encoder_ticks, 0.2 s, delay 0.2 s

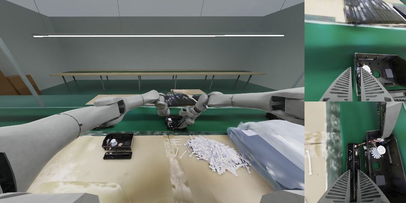R joints 18 -57 -109 -86 33 -19 43, 477 -222 30, 26 33 -91, 97 -13 23, 17. L joints -2 5 82 -52 -115 33 42, 580 -107 65, 54 -24 -81, -17 -97 17, 22. Base. Camera -121 25 595, 89 0 -46, -1 -100 0
2249,1401,802,1074,2420,1832,2539,17,2021,2102,2977,1462,744,2421,2531,22,0,0,2048

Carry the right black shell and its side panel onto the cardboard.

2240,1411,803,1087,2420,1838,2534,18,2022,2095,2981,1476,749,2420,2521,24,0,0,2048
